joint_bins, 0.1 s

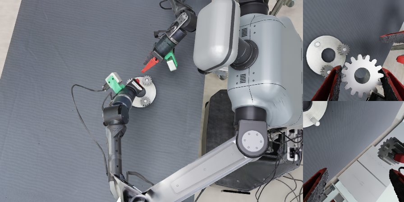R joints 18 139 -22 -75 -82 -49, 336 -59 223, 60 56 -57, 2 70 72, 68. L joints -35 142 -62 -10 46 -32, 371 29 226, -10 -70 -70, -64 -50 59, 42. Camera 263 444 1408, 3 -29 -96, -99 -11 0

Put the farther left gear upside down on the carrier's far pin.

124 124 128 119 136 114 190 128 128 127 122 124 126 77
